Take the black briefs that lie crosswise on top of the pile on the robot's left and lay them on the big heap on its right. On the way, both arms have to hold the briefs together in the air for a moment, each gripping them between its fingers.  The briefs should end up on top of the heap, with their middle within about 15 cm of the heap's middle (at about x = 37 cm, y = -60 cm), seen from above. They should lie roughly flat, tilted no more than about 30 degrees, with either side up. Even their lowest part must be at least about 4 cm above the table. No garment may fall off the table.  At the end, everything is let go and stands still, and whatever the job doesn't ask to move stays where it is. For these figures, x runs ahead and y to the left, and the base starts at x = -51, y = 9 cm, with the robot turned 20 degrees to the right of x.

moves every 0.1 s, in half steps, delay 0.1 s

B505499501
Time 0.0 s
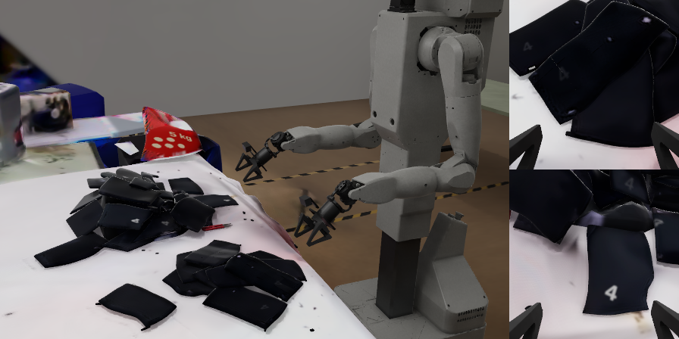C520 R482702781423560481465485593089e628673825 L533707645430562465467515593089e673674705 E500547

B509499500
L503504499 B514498501
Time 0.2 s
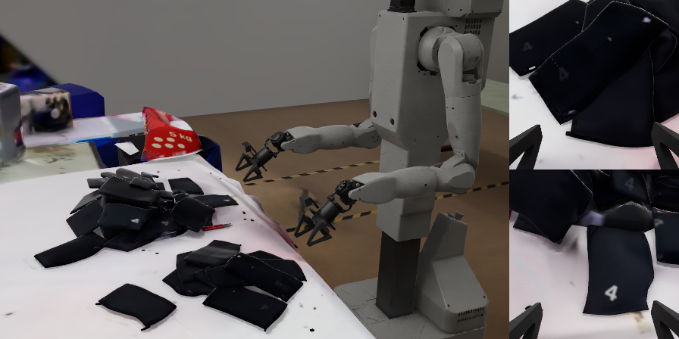C520 R482702781423560481465485593089e627673825 L533707645430562465467515593089e672674705 E500547

B518497500
B519496500
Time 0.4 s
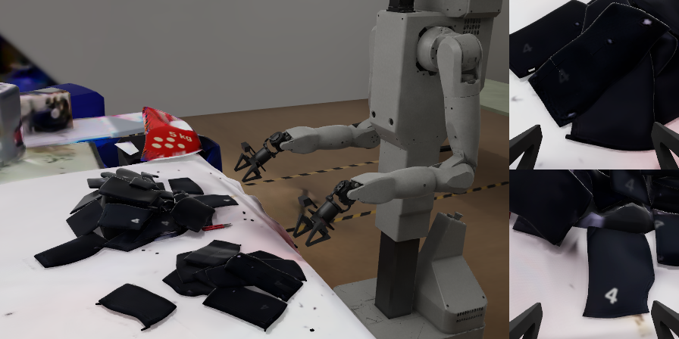C520 R481702780423560481465485593089e626673824 L532707645430562465467515593089e671674704 E500547

B520496500
B520496500
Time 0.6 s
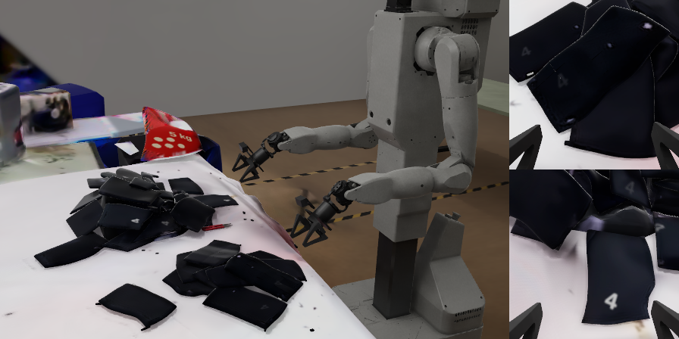C520 R478702780423560481465485593089e624673824 L529707644430562465467515593089e669674704 E500547

B520496500
B520496500
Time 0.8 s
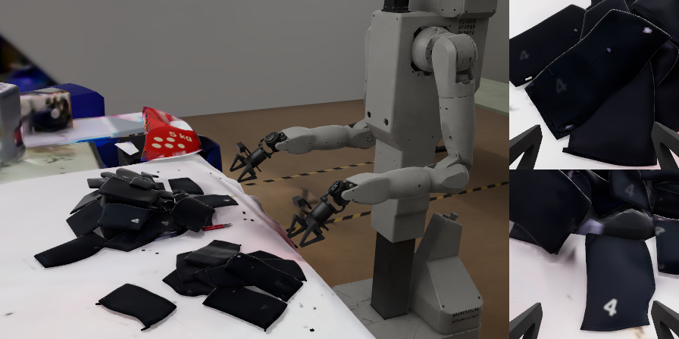C520 R476702779423560481465485593089e621673823 L527707644430562465467515593089e666674703 E500547

B519496500
B519496500
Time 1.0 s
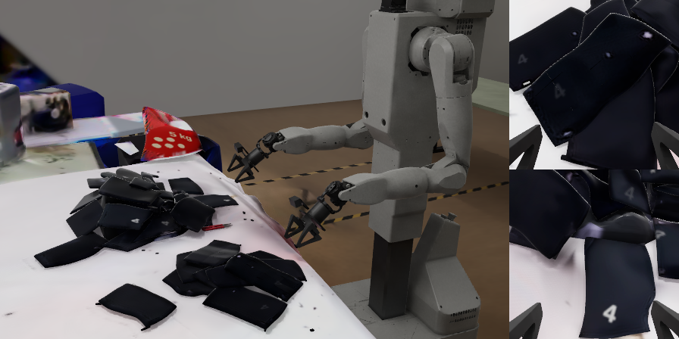C520 R473702779423560481465485593089e619673823 L525707643430562465467515593089e664674703 E500547

B519496500
B519496500
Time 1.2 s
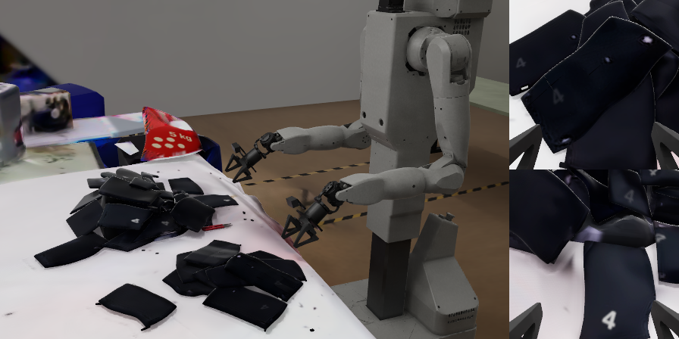C520 R471702778423560481465485593089e616673822 L522707643430562465467515593089e661674702 E500547

B520496500
B520496500
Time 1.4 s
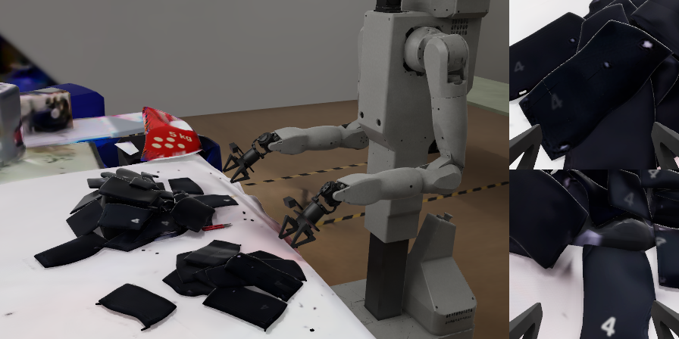C520 R469702778423560481465485593089e614673822 L520707642430562465467515593089e659674702 E500547

B520496500
B520496500
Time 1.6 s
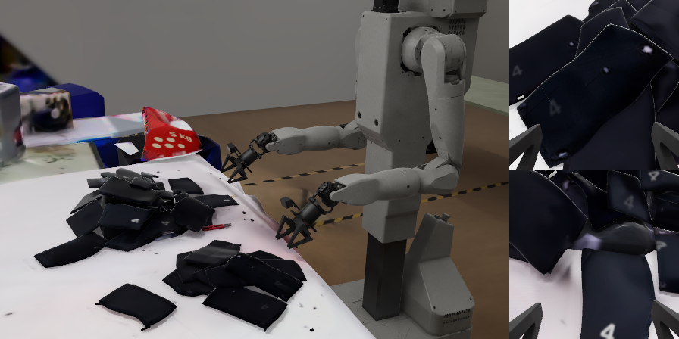C520 R466702777423560481465485593089e612673821 L517707642430562465467515593089e657674701 E500547

B520495500
B519495500
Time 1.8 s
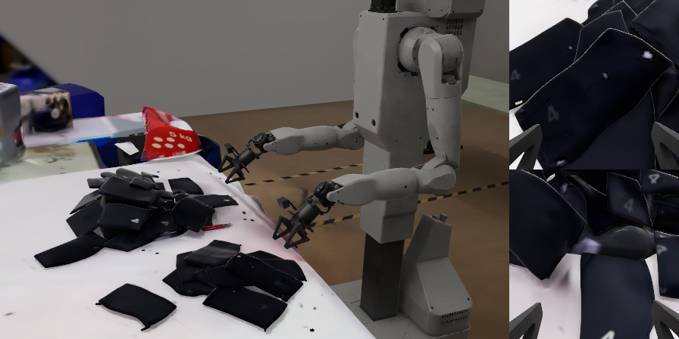C520 R464702777423560481465485593089e609673821 L515707642430562465467515593089e654674701 E500547

B519495500
B519496500
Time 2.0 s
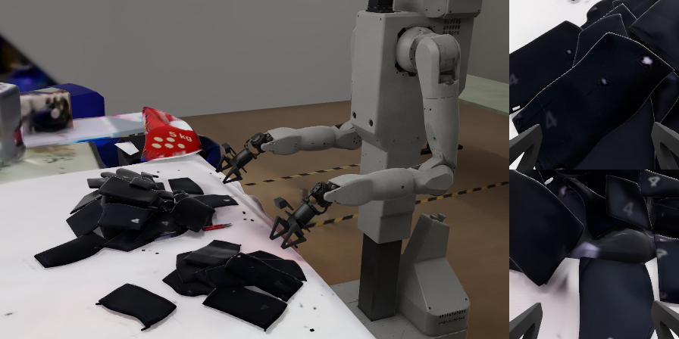C520 R461702777423560481465485593089e607673821 L512707641430562465467515593089e652674701 E500547

B519496500
B520496500
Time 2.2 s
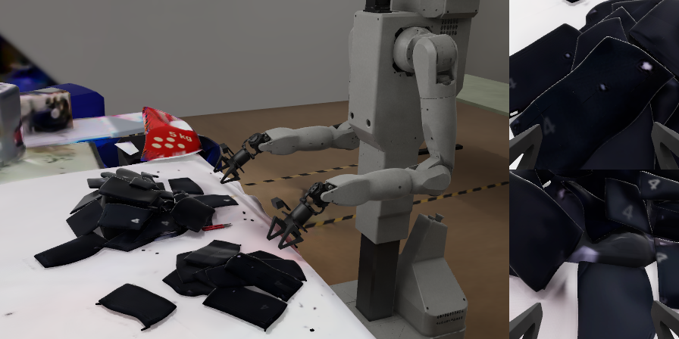C520 R459702776423560481465485593089e604673820 L510707641430562465467515593089e649674700 E500547

B520496500
B520496500
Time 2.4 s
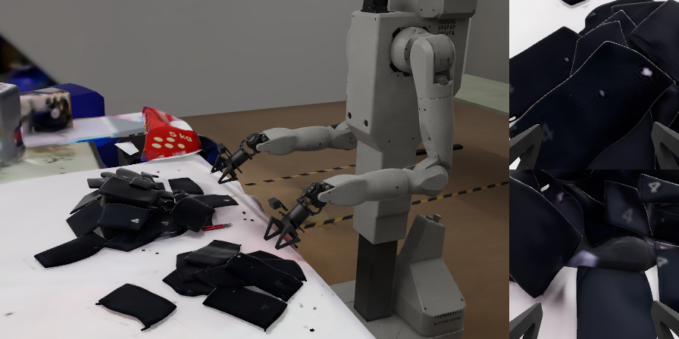C520 R456702776423560481465485593089e602673820 L508707640430562465467515593089e647674700 E500547

B520496500
B520496501
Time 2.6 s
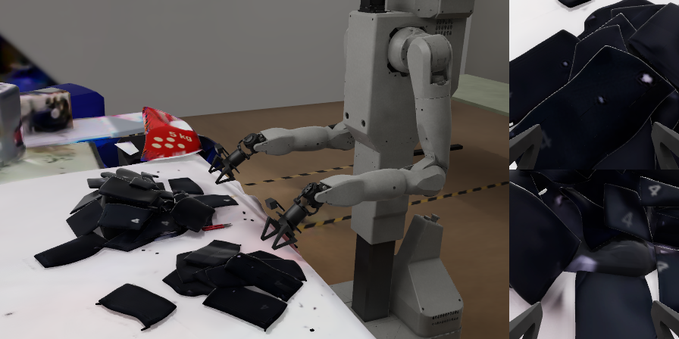C520 R454702775423560481465485593089e599673819 L505707640430562465467515593089e644674699 E500547

B519496500
B519496500
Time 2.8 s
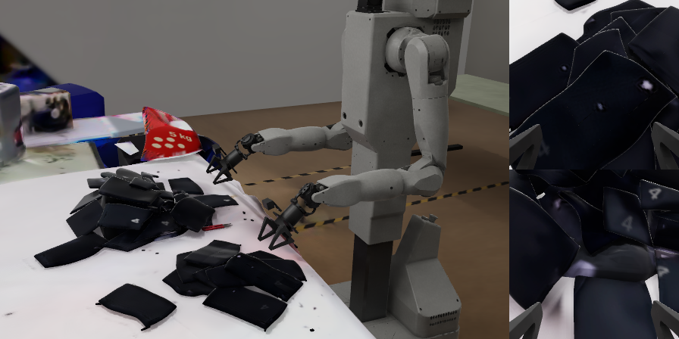C520 R451702775423560481465485593089e597673819 L503707639430562465467515593089e642674699 E500547

B519496500
B519496500
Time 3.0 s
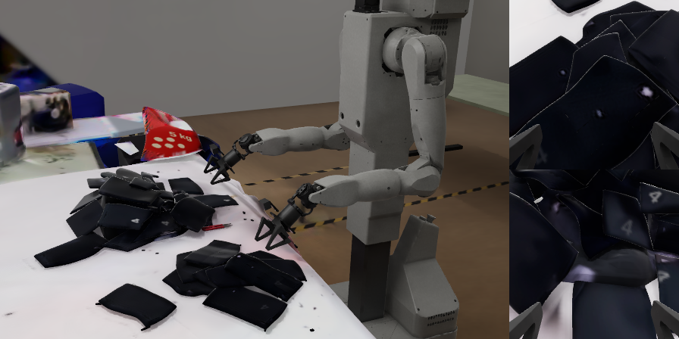C520 R449702774423560481465485593089e594673818 L500707639430562465467515593089e639674698 E500547

B520496500
B520496500
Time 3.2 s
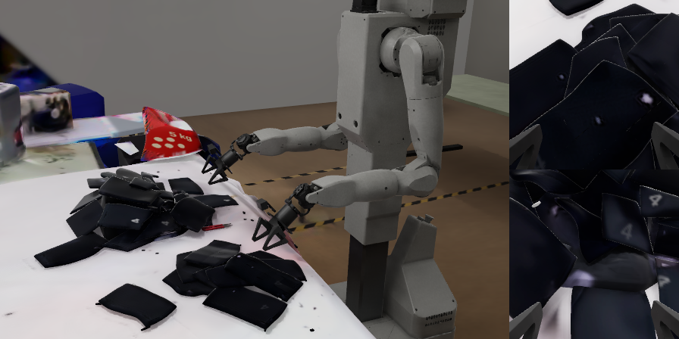C520 R447702774423560481465485593089e592673818 L498707638430562465467515593089e637674698 E500547

B520496500
B520496500
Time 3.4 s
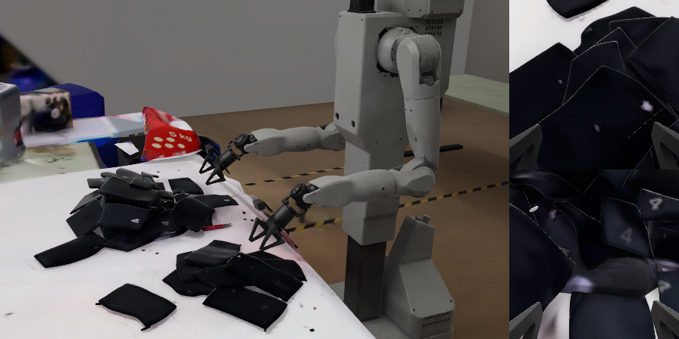C520 R444702773423560481465485593089e590673817 L495707638430562465467515593089e635674697 E500547

B520495500
B519495500
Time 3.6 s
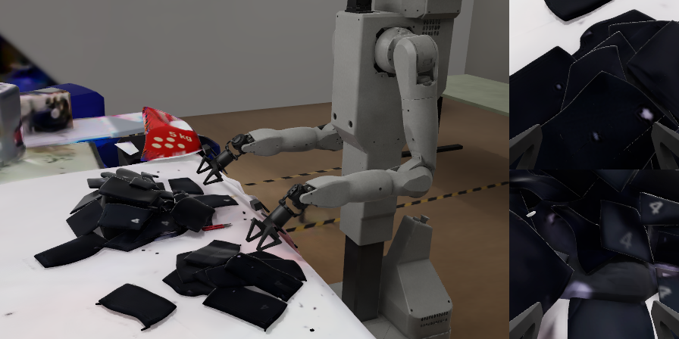C520 R442702773423560481465485593089e587673817 L493707637430562465467515593089e632674697 E500547

B519495500
B519496500
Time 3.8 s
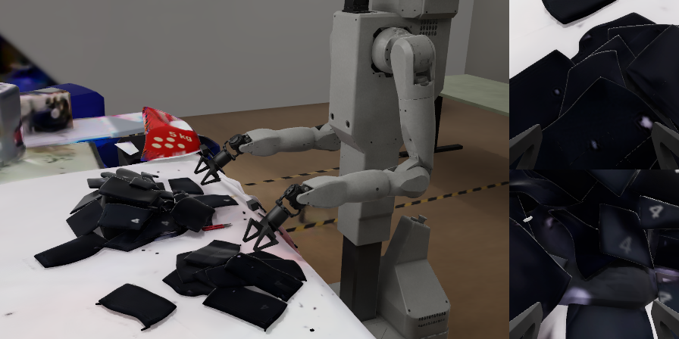C520 R439702773423560481465485593089e585673817 L490707637430562465467515593089e630674697 E500547

B519496500
B520496500
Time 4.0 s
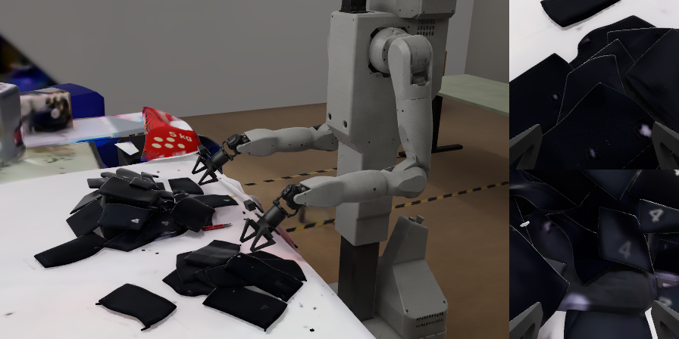C520 R437702772423560481465485593089e582673816 L488707637430562465467515593089e627674696 E500547

B520496500
B520496500
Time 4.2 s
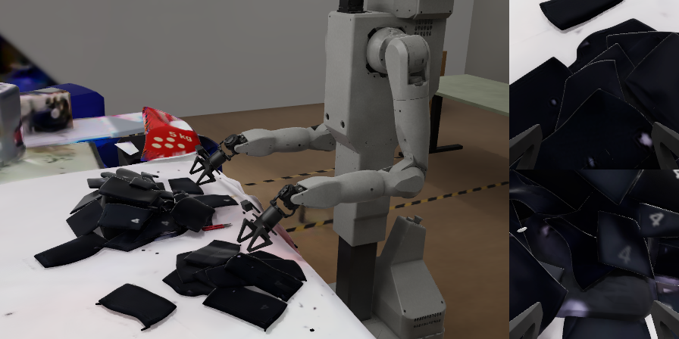C520 R435702772423560481465485593089e580673816 L486707636430562465467515593089e625674696 E500547

B520496500
B519496500
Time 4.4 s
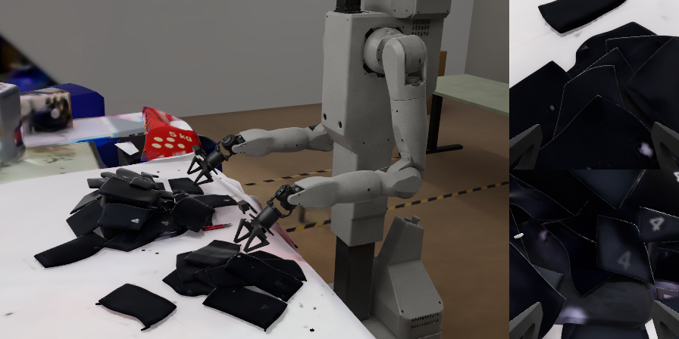C520 R432702771423560481465485593089e577673815 L483707636430562465467515593089e622674695 E500547

B519496500
B519496500
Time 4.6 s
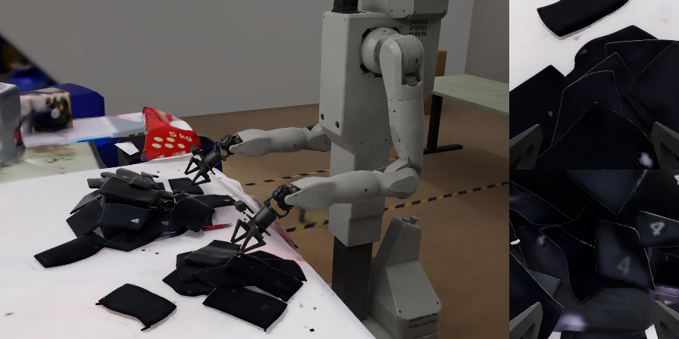C520 R430702771423560481465485593089e575673815 L481707635430562465467515593089e620674695 E500547

B519496500
B520496500
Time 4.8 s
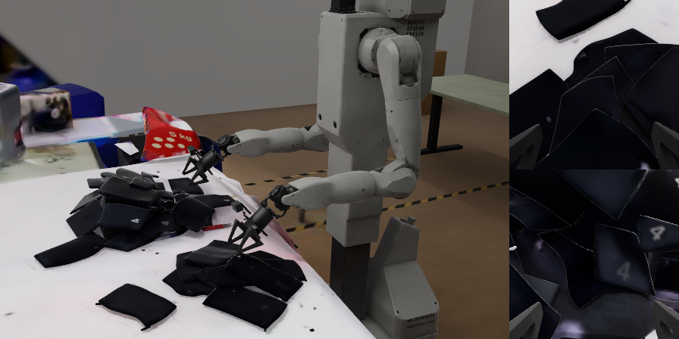C520 R427702770423560481465485593089e573673814 L478707635430562465467515593089e618674694 E500547

B520496500
B520496500
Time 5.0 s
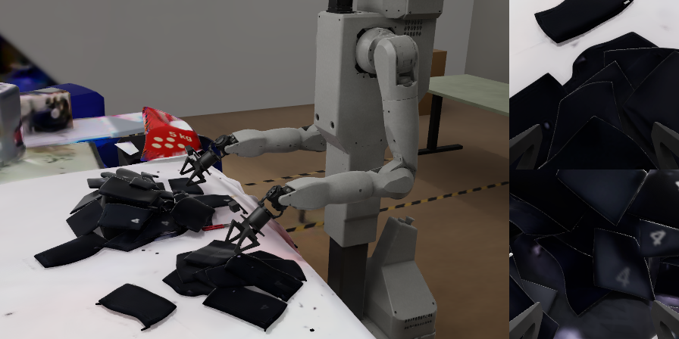C520 R425702770423560481465485593089e570673814 L476707634430562465467515593089e615674694 E500547

B520496500
B519496500
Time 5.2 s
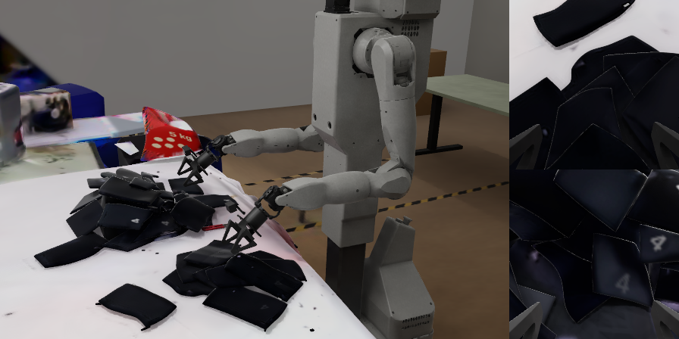C520 R422702769423560481465485593089e568673813 L473707634430562465467515593089e613674693 E500547

B514496500
B510497500
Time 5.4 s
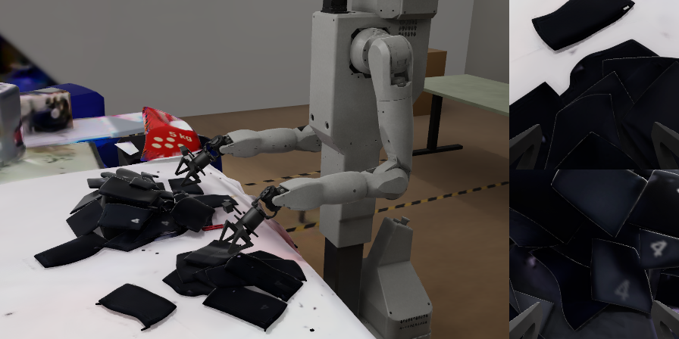C520 R420702769423560481465485593089e565673813 L471707633430562465467515593089e610674693 E500547

B505498500
hold
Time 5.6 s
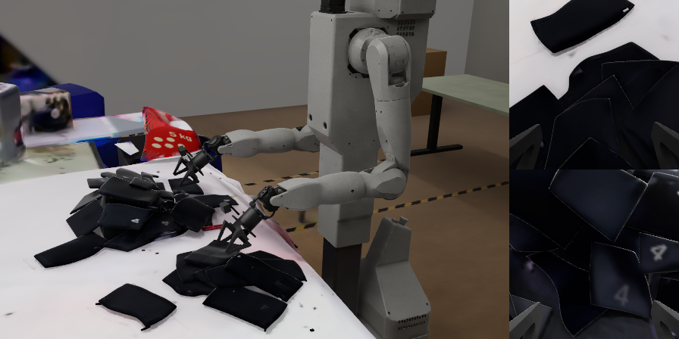C520 R419702769423560481465485593089e564673813 L470707633430562465467515593089e609674693 E500547

hold
hold
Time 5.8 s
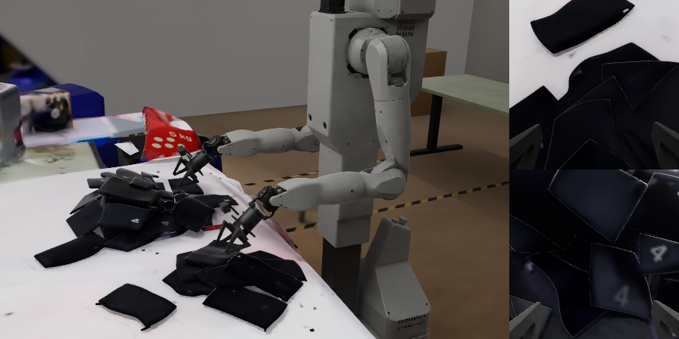C520 R418703769423561481465485592089e564673813 L469707633430562465467515593089e609674693 E500547

R507500487499496497500 L505500498500498500500
R516500474498494493500 L512500496503496499500
R527498452498488487500 L522502491504494499500
R535494438497484484500 L531504490505492498500
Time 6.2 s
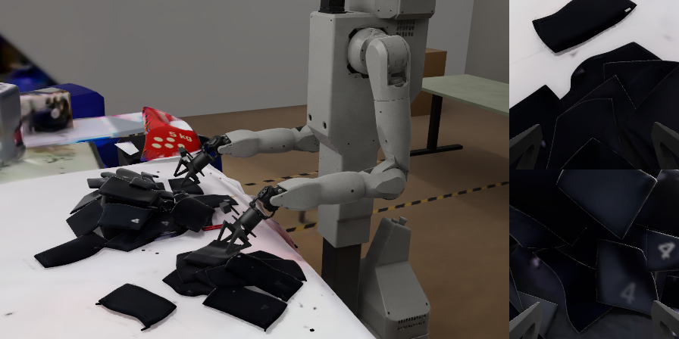C520 R421704766426563479462486592089e564673813 L470707632430562464466515593089e609674693 E500547

R537490432497482484492 L537508492505492498494
R533488437496482486493 L536508494507492498494
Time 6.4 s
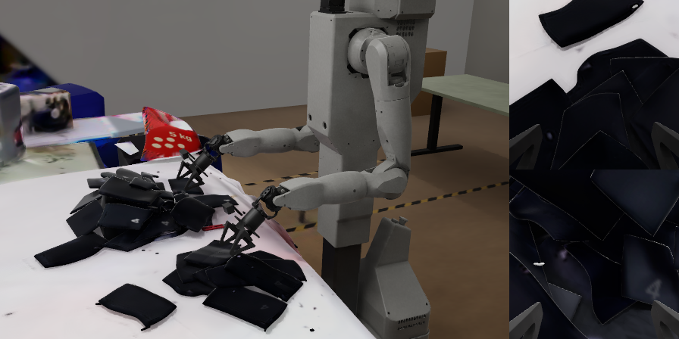C520 R425704759431568474456490589087e563673813 L473707631432563464463514592088e610674694 E500547

R529490442496484486500 L532506492507492498500
R531492443496484486496 L532504492505490498500
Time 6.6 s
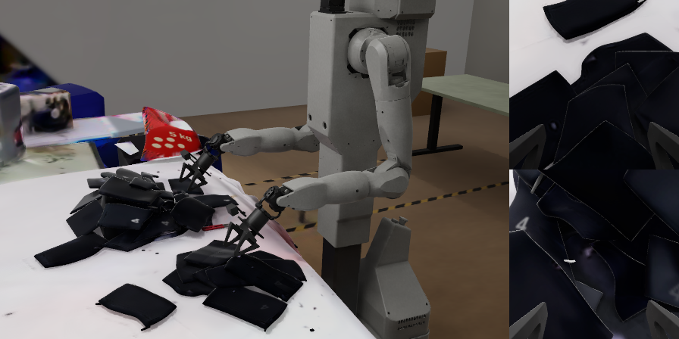C520 R429703753437571469450494586081e562673813 L477708630433564463461512591083e612674695 E500547

R532490439497484484500 L532502492505490498500
R531490441496484486500 L532504494507492498500
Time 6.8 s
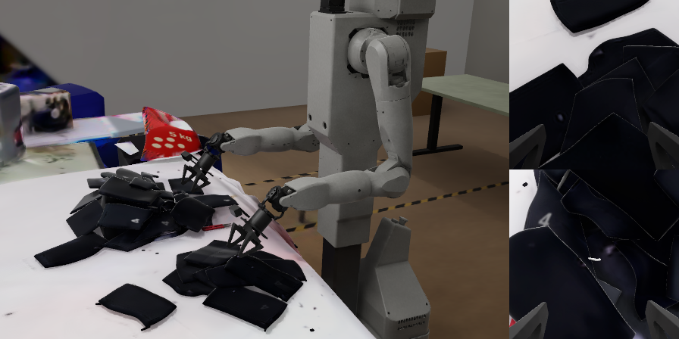C520 R432703746443574464445498584078e560673814 L480708628435565462458511590083e613674697 E500547

R527490448501484485500 L532508494507492498493
R527492452503482484500e360440637 L533506490505492498493
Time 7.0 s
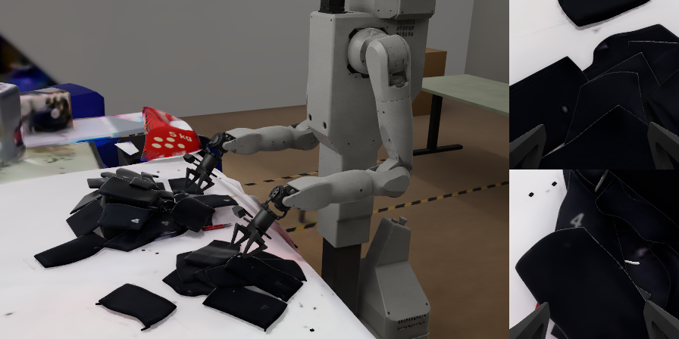C520 R436702739448575459441503581077e556672818 L483708628436567462456509589082e614674699 E500547

R531492447502480482500e359438616 L532506494505492498500
R542496434502478477492e362436589 L532506494505492498500
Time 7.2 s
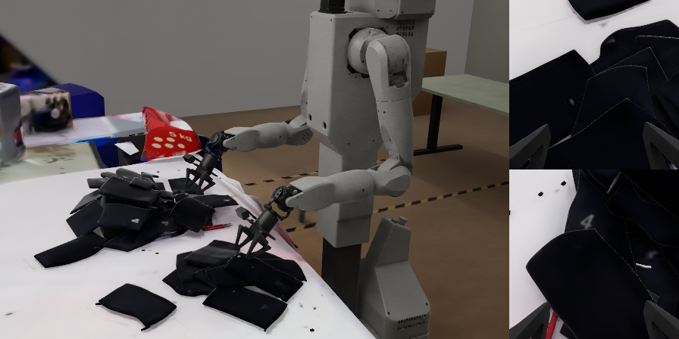C520 R438701735452576457438505579077e548669826 L486709626438568461454508588076e615674700 E500547

R544500431502476475492e370438562 L532508492507490498500
R532496439502478482495e387446537 L531506492507492498500
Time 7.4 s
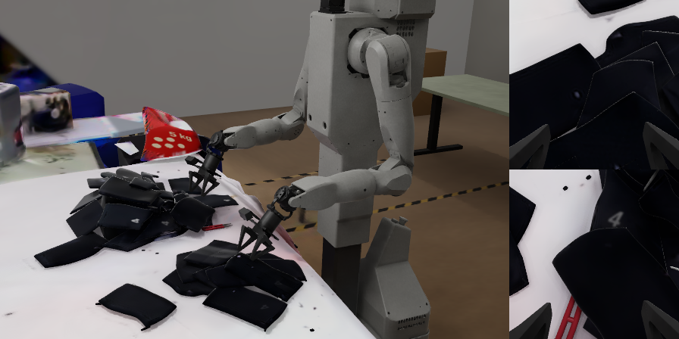C520 R444702728461579453433511574071e539665832 L489709625439569460451507587076e616674701 E500547

R521492442502482484500e400454513 L532508494505492498493e518498504
R518490438499482485500 L532508492505492498493e521498501
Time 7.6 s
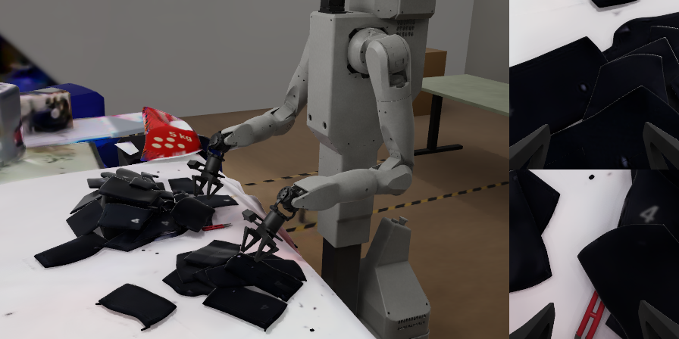C520 R448702721470582451429516569068e529661835 L491710625441570460449506586074e617673702 E500547

R512490443498484489500 L533510490505492498500
R515494440498486493492 L534510487505492498500
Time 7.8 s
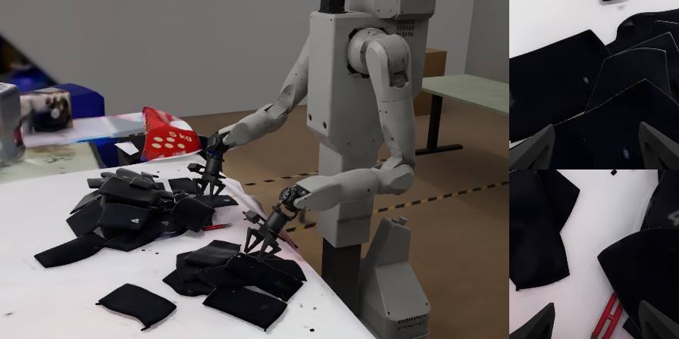C520 R451702716478583449426520564068e522658834 L494711624442571460446504584068e618673703 E500547

R523500436499488497492e455484471 L534508489504490499500
R528502433498488499500e459484471 L531510496504492499500
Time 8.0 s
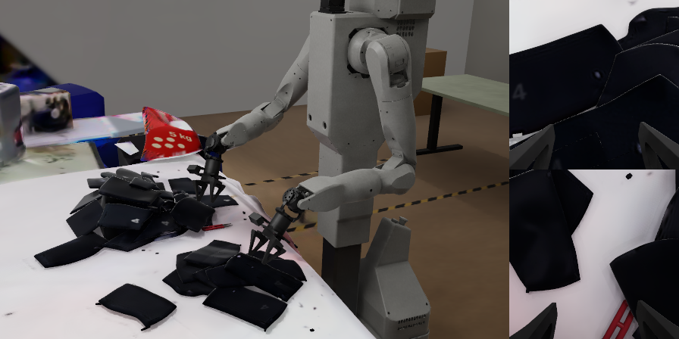C520 R453702710482583448424522561062e518656832 L497711622444572459444504583068e619673703 E500547

R524500432499490504500 L530514498507492498493e522498499
R515498433500492506500 L532514494507492498493e522496493
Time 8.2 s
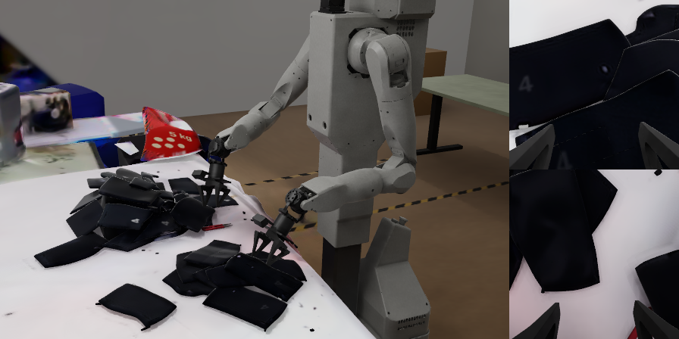C520 R457704704485583447421523557060e515655829 L500712622445573459441502581067e620673705 E500547

R520500431500492506500e467488461 L532510488503494497500
R532508427499490504493e461484461 L535510485503492497500
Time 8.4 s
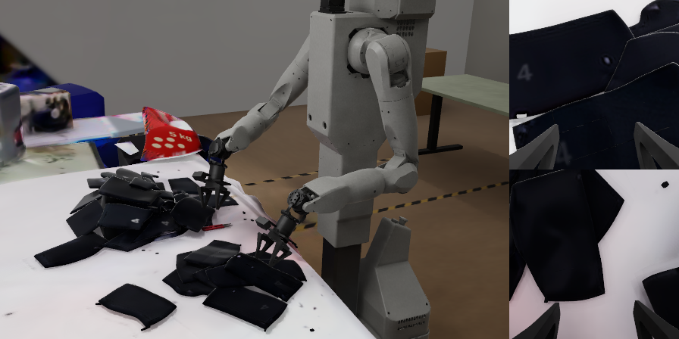C520 R458704698484583447419520556060e513655825 L503714621447574459440500580061e622673704 E500547

R523504430498490506493 L533512490505492498500
R504496436499494510500 L531514490505492498500e518496496
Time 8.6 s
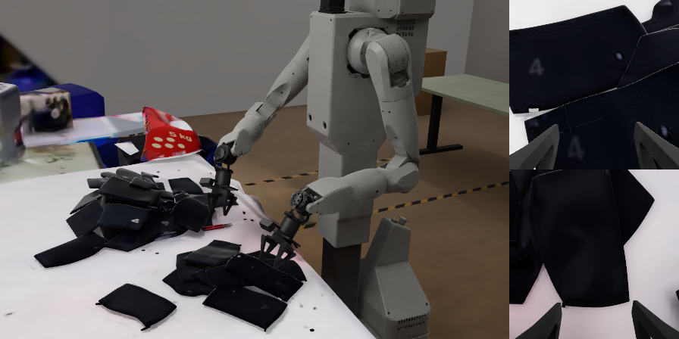C520 R464706691487583446417520552055e510654822 L506714619448575458438501578061e623673705 E500547

R518502430499492508500e469486451 L529516495505492498492e522496493
R533512425501488504500e466482448 L532518494505494498492
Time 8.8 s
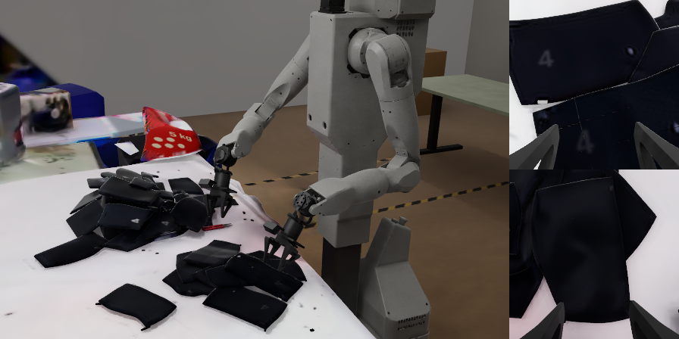C520 R464706686484583446416517551053e508653817 L509716619450576458435499576060e624672705 E500547

R524510432501490504500 L534514489503494497495
R506498430497492508493 L534516489505492498500
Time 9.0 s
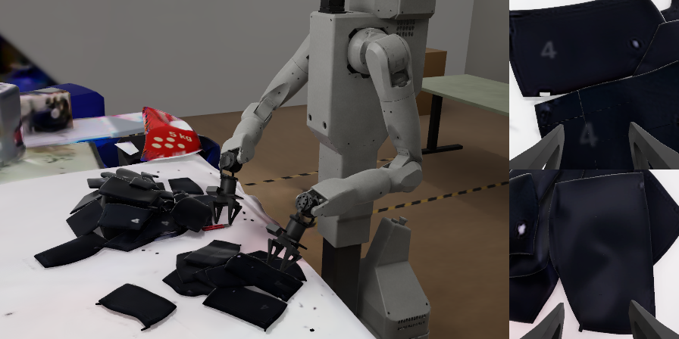C520 R469709679487583446413517547053e505652812 L511717618451577458434498575053e626672705 E500547

R517506428497492508493e479486440 L532518492505492498500
R529514430501490504500e478484441 L530516494505492498500e520496490
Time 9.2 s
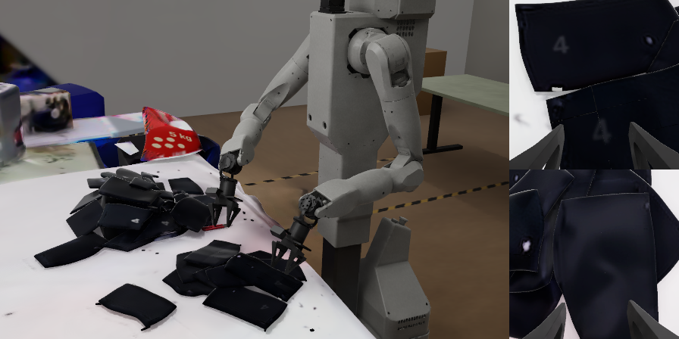C520 R469709673485582445412514545048e504651807 L515718616453577458432498573053e627672705 E500547

R527510429501490504500 L531518496507492498492e524496485
R515502427497492508500 L533518490505494498492
